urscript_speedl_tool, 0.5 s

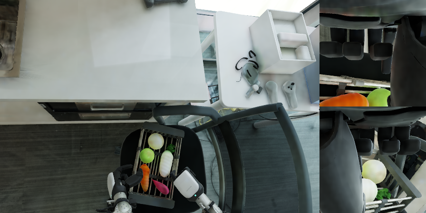R 360 1003 -56, 6 87 49, 88 19 -44, 38, tips -7 -81 197, -9 -137 205, 2 -82 117, 27 -85 124, 49 -87 125. L 157 1006 -26, 62 40 67, 73 -61 -31, 37, tips -30 -76 205, -31 -126 209, -24 -74 121, -47 -79 116, -69 -87 112. Camera 845, 25 94 24, 97 -26 0

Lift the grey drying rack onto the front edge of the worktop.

speedl(in_tool([0.001, 0.000, -0.001, 0.00, 0.00, 0.00]), a=5) # right
rq_move(170) # right
set_thumb([0.000, 0.000, 0.000]) # right
set_index([0.000, 0.000, 0.000]) # right
set_middle([0.000, 0.000, 0.000]) # right
set_ring([0.000, 0.000, 0.000]) # right
set_little([0.000, 0.000, 0.000]) # right
speedl(in_tool([0.000, 0.003, 0.001, 0.00, 0.01, -0.01]), a=5) # left
rq_move(171) # left
set_thumb([0.000, 0.000, 0.000]) # left
set_index([0.000, 0.000, 0.000]) # left
set_middle([0.000, 0.000, 0.000]) # left
set_ring([0.000, 0.000, 0.000]) # left
set_little([0.000, 0.000, 0.000]) # left
